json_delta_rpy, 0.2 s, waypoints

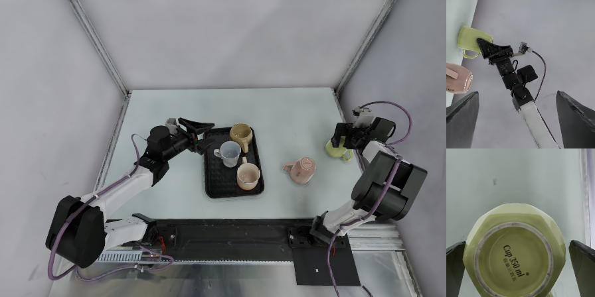R 379 -477 84, 77 -3 -63, -4 -100 0, 85. L 312 73 235, 69 -70 -19, 28 2 96, 63. Camera -119 12 854, 51 2 -86, 1 -100 -2

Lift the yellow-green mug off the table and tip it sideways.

{"right": {"position": {"x": -5.3, "y": 2.1, "z": -8.1}, "rotation": {"roll": 0.7, "pitch": 1.1, "yaw": -0.5}, "grip": 1.00}, "left": {"position": {"x": -0.2, "y": -0.6, "z": 1.0}, "rotation": {"roll": 0.1, "pitch": 0.0, "yaw": -0.3}, "grip": 0.72}}
